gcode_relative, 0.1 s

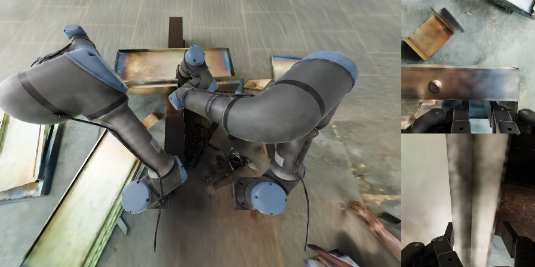R 623 158 294, 29 39 -87, -93 -10 -36, 56. L 610 566 260, -17 0 -99, -11 99 2, 21. Camera 65 13 948, 33 0 -94, 1 -100 1

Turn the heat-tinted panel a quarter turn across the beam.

T1 G91 G1 X-6.0 Y0.5 Z0.2 A0.0 B0.1 C-0.2 S55.6
T2 G91 G1 X-3.4 Y0.4 Z-0.1 A0.0 B0.0 C0.0 S20.9
